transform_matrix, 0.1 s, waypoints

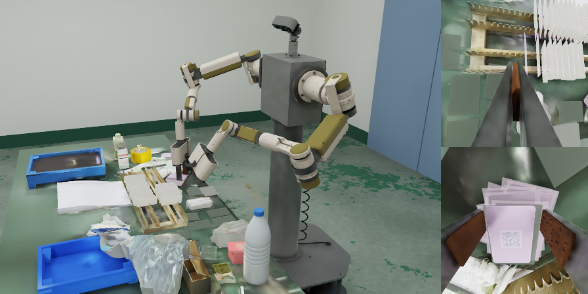R 464 -176 41, -2 -1 -100, 63 78 -2, 62. L 535 146 138, 52 -19 -83, 0 -97 22, 0. Camera 941 1678 880, -32 -88 -34, -94 34 0
right matrix: -0.778 0.628 -0.020 0.464 0.628 0.778 -0.012 -0.176 0.008 -0.022 -1.000 0.041; gripper: 0.062
left matrix: 0.854 0.003 0.520 0.535 0.119 -0.974 -0.191 0.146 0.506 0.225 -0.833 0.138; gripper: 0.000

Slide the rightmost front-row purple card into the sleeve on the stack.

right matrix: -0.780 0.626 -0.018 0.465 0.626 0.780 -0.008 -0.175 0.009 -0.018 -1.000 0.041; gripper: 0.075
left matrix: 0.855 0.002 0.519 0.535 0.118 -0.975 -0.190 0.145 0.505 0.224 -0.833 0.138
